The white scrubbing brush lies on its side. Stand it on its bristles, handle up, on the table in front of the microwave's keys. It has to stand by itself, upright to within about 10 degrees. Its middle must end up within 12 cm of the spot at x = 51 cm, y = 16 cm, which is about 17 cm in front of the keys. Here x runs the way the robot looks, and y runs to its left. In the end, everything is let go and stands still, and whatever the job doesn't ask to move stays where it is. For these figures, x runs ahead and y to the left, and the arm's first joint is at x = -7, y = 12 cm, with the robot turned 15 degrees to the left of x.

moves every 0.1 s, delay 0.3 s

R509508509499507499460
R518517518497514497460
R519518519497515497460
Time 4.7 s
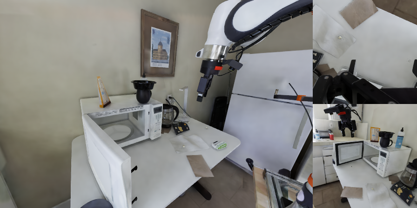C517 R555533376494599512446507416088e646451286

R522522525497517496463
R524523528497520496472
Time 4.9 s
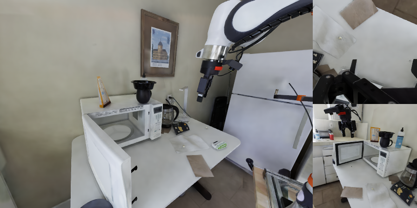C517 R556534377495599511442506419075e645450286

R519518525499517496482
R521519529499518496491
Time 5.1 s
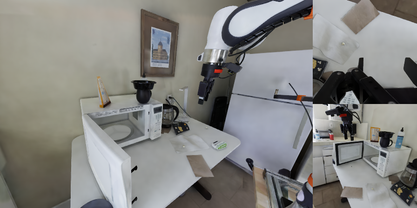C517 R560538379497600509436505423057e643450287

R522521531499520496500
R518516528499517496500
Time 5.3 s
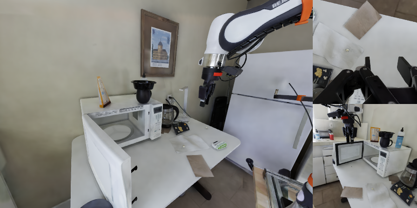C517 R562540382500600507431505428043e641449289

R520518531498518496500
R521520533498520496500
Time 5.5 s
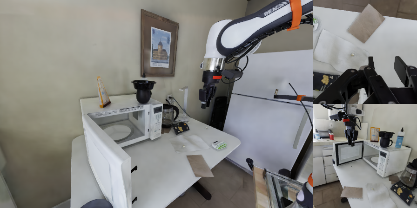C517 R566544385503600506423506436038e638448291

R518516529499517496500
R520519531499518495500
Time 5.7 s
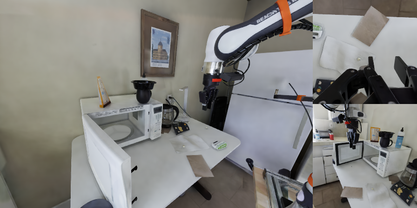C517 R570548388505600503418506443038e635447293

R522521533498520495500
R518516529499517496500
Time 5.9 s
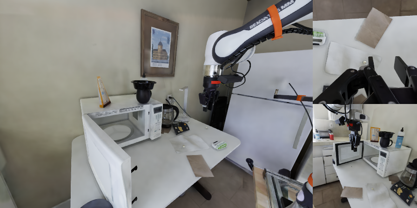C517 R572550391506600502414506449038e634447295

R520519532499518495500
R522521534498520495500
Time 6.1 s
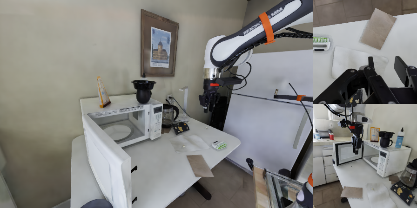C517 R575553394508600500410507456038e631446298

R518517529499517496500
R521520532498518495500
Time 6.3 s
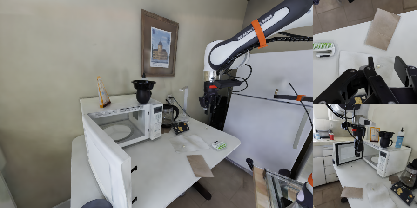C517 R578556397510600497407508464038e628446302

R522522533498520495500
R518518529498517496500
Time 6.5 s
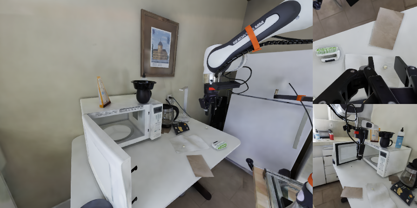C517 R582560401511599494404510475038e626446307

R520521531498518495500
R521523532498521495500
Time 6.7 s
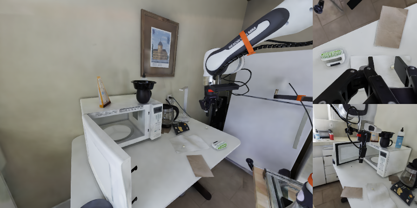C517 R585563404513599492402511484038e623447311

R516519528498518496500
R518521529497519496500
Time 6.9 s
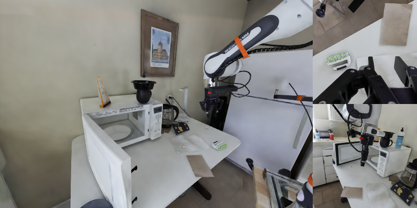C517 R588565407514598490401513490038e622447314

R519523531497521497500
R515519526497518498500
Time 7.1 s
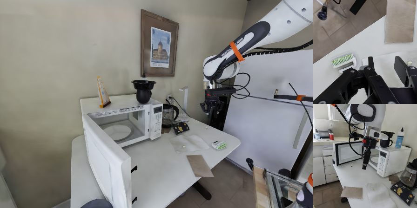C517 R591569410515598487401515499038e619448319

R517522528496519497500
R519524529496521496500
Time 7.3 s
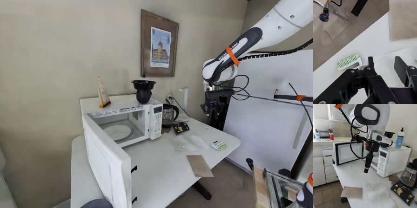C517 R595573414516597484402518509038e617450325

R515519524496518497500
R517521525496519497500
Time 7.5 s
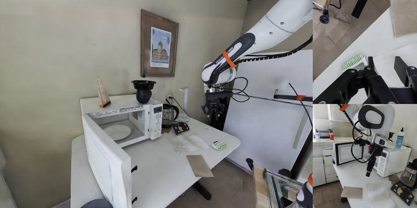C517 R598576418516597482403519517038e615451330

R519523526495521496500
R515518522495518497500
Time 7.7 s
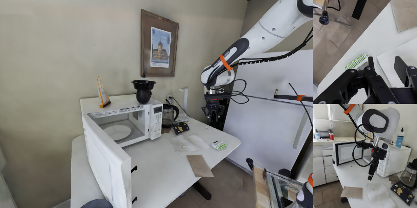C517 R601580422516597479406521526038e614453334

R517520524495520497500
R518523526494522496500
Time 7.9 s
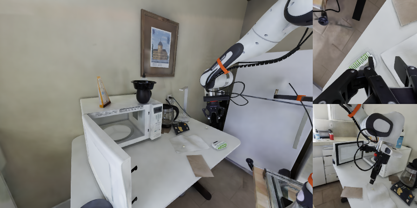C517 R603582424516596478408522532038e612455338

R515518522495518497500
R517522525495519497500
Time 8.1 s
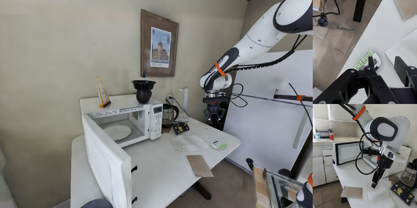C517 R607586427515596475411524540038e611458343

R518525526494521496500
R514520522495518497500
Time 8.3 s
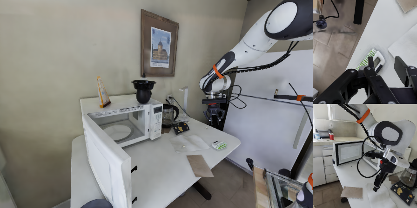C517 R610590430514595471417527549038e610462348

R516523525495519497500
R517525526495521496500
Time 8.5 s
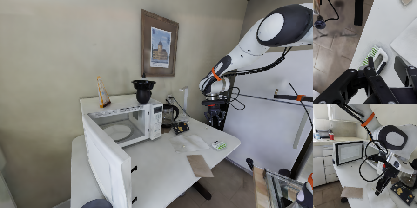C517 R612593433513594469421528554038e610465352

R514520522495518497500
R516524524495519497500
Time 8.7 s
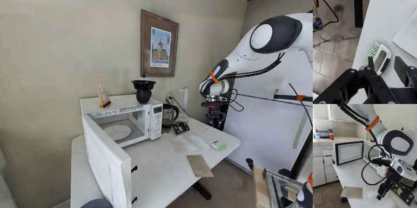C517 R616597436511593466428531562038e609470357

R516527525494521497500
R513522522495518497500
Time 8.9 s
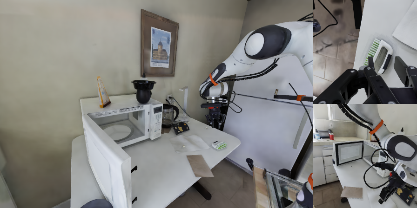C517 R619601439510593464435534568038e609474362

R512524522495518497500
R510523520496517497500
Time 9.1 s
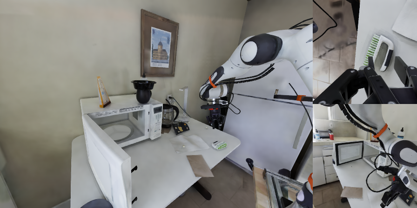C517 R621605442508592461442536573038e610479366

R508521518496516498500
R507518516496514498500
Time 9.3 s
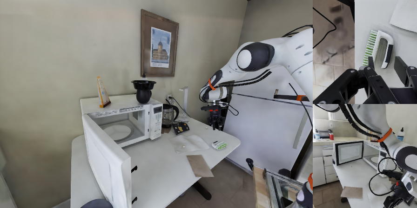C517 R624609444506591459448538577038e610484370

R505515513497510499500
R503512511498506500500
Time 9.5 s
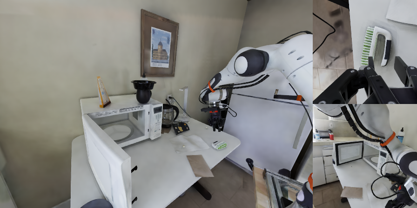C517 R625612446505591458454539579038e611487372

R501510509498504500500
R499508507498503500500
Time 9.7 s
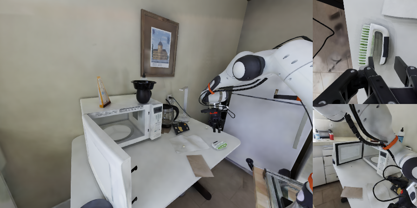C517 R627616448503590456460541582038e612492375

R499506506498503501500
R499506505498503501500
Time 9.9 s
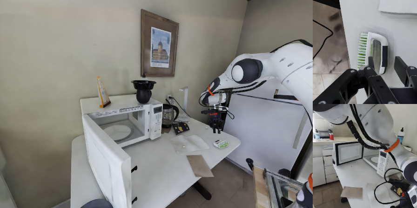C517 R628617449503590456460541582038e612494376

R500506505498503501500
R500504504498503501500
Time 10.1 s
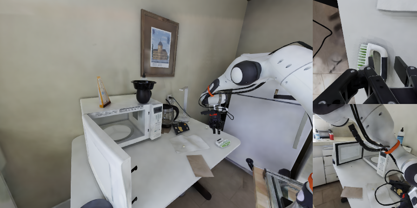C517 R628619449503590456461541582038e612496376

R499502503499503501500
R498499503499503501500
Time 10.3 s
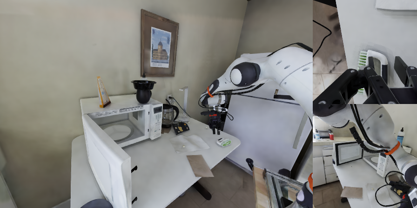C517 R628620450503590456461542582038e613497377

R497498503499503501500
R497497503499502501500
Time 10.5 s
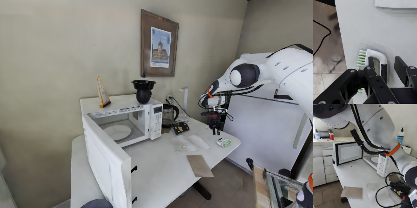C517 R629622450503590456461542582038e613498378

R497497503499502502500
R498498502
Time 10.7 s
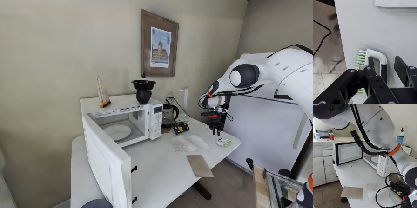C517 R629622450503590456461542582038e613498378

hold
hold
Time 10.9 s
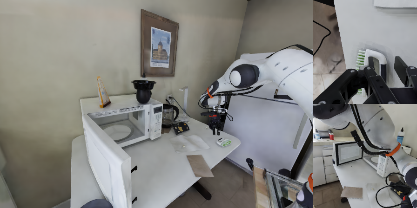C517 R628621450503590456462542582038e613499378

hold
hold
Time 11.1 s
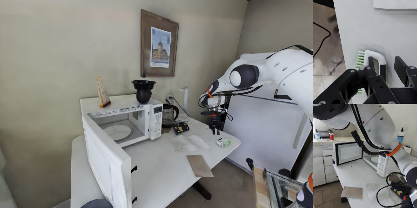C517 R628621451502589455462542582038e613499378

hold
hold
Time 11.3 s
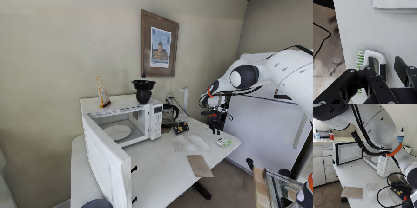C517 R628621451501589455462542583038e613499378

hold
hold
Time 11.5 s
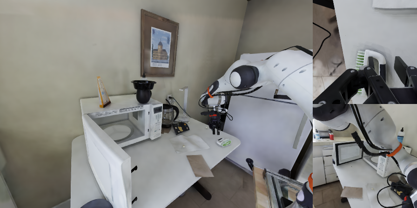C517 R628621451501589455462542582038e614500378

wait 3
R512498507
R524497516
R536502520500501499500
R545509522
R539522513
R529530505
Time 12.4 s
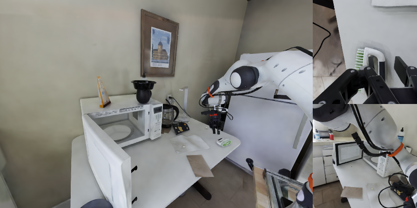C517 R632620453500589455464542583038e616502379

R518532499499496499500
R508523500500496499500
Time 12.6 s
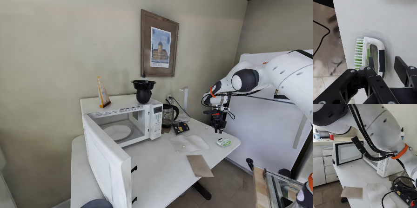C517 R636620455499590455465542584038e618504380

R504519501501496500500
R503515502502496500500
